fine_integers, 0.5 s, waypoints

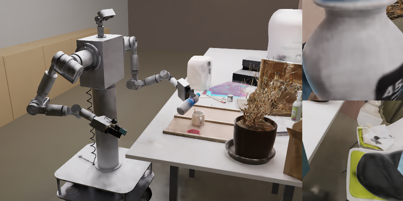R 316 -407 181, 93 1 -36, 12 -95 30, 82. L 564 184 202, 76 -58 -30, 5 -42 91, 60. Camera 941 -1678 878, -32 88 -34, 94 34 0
31550,-40724,18086,24182,4088,16580,8200,56393,18435,20174,18763,5934,8304,6008

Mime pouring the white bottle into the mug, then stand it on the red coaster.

31558,-40583,18254,24179,4089,16583,8200,57815,19040,18796,16181,10245,5420,4864
